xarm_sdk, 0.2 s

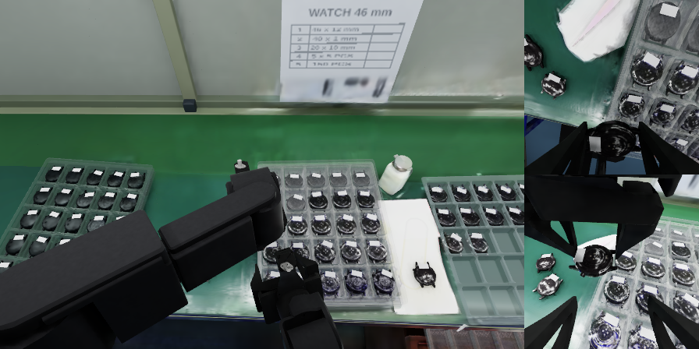R 473 22 81, 82 29 -49, 33 -94 0, 70. L 533 64 85, 1 3 -100, 28 -96 -2, 50. Camera 287 28 670, 55 4 -84, 3 -100 -3
right.set_servo_cartesian([473.0, 21.6, 80.6, -179.8, -60.4, 19.0])
right.set_gripper_position(591)
left.set_servo_cartesian([532.5, 64.1, 85.0, -178.8, -1.1, 16.2])
left.set_gripper_position(427)

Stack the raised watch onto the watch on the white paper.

right.set_servo_cartesian([474.5, 21.2, 81.8, -180.8, -60.7, 20.1])
right.set_gripper_position(600)
left.set_servo_cartesian([532.2, 55.7, 88.7, -179.6, -0.3, 18.2])
left.set_gripper_position(375)
